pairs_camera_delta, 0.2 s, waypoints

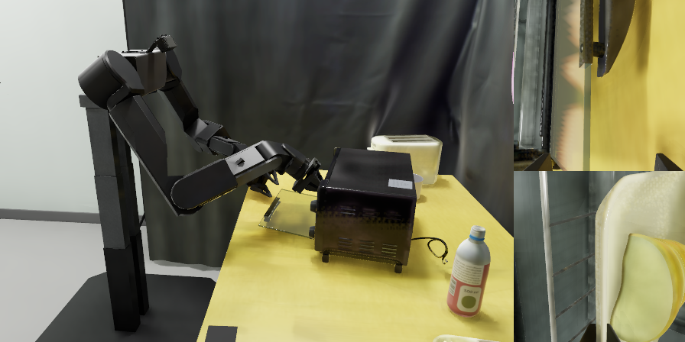R 207 60 1223, 80 59 1, 55 -73 -41, 4. L 52 60 1412, 55 59 -59, -42 81 42, 50. Camera 589, 0 -94 -34

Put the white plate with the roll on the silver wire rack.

R: position x=+25 y=+8 z=-4 rotation rx=-0.7 ry=+0.2 rz=+0.7 grip=-4 | L: position x=+0 y=+0 z=+0 grip=-1
